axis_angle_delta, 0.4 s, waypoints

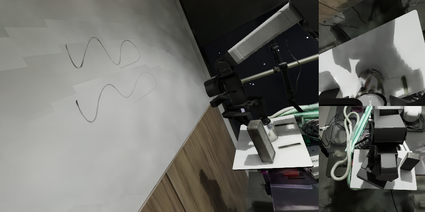R 313 23 113, 0 -2 -100, -43 -90 2, 73. Camera 237 611 413, 60 -78 -16, -75 -49 -44

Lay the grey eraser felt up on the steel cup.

position: -0.5 0.2 9.3; rotation: 0.03 -1.00 0.02 18.2; gripper: 7.4
